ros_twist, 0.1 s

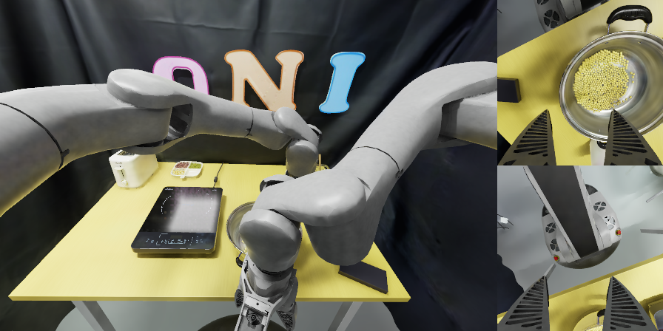R 96 -33 148, 12 -5 -99, 40 92 0, 107. L 374 -152 145, 25 -11 -96, 40 92 0, 107. Base. Camera -119 27 654, 86 -4 -51, -3 -100 4

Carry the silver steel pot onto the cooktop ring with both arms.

right_twist: {linear: {x: 0.000, y: 0.000, z: 0.000}, angular: {x: 0.00, y: 0.00, z: 0.00}}
right_gripper: {position: 0.108}
left_twist: {linear: {x: 0.000, y: 0.000, z: 0.000}, angular: {x: 0.00, y: 0.00, z: 0.00}}
left_gripper: {position: 0.108}
cmd_vel: {linear: {x: 0.048, y: 0.012}, angular: {z: 0.00}}
